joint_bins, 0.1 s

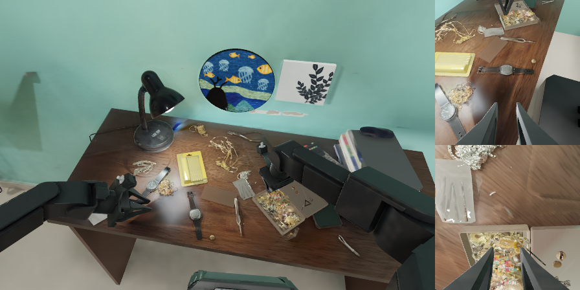R joints -63 23 84 -62 -74 -8 73, 534 -134 44, 0 3 -100, 54 -84 -3, 30. L joints 38 -61 -59 93 52 -39 -15, 394 217 127, 29 -76 -58, -94 -35 -1, 21. Camera 35 25 811, 65 2 -76, 7 -100 3

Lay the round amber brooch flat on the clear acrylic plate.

128 127 129 130 129 128 128 80 128 128 128 128 128 128 128 57
